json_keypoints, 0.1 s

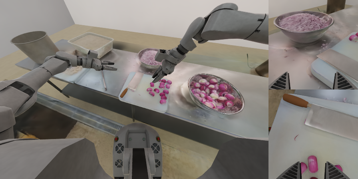R 465 -116 178, 7 37 -93, 99 -12 3, 39. L 637 204 158, 38 -80 -47, -91 -42 0, 75. Base. Head 0 54. Camera 50 26 626, 58 0 -81, 0 -100 -1
{"right": {"points": [456.8, -161.1, 289.3, 435.9, -112.8, 177.6, 494.2, -119.8, 179.1]}, "left": {"points": [592.4, 299.5, 214.5, 594.6, 183.6, 158.0, 680.3, 223.7, 158.3]}, "base": [0.0, 0.0, 0.000], "head": [0.000, 0.943]}

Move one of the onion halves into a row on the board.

{"right": {"points": [454.0, -138.5, 277.7, 431.0, -84.4, 168.8, 490.0, -94.5, 167.8]}, "left": {"points": [592.4, 299.3, 214.3, 594.4, 183.3, 157.9, 680.3, 223.5, 158.0]}, "base": [-0.2, 0.0, 0.000]}
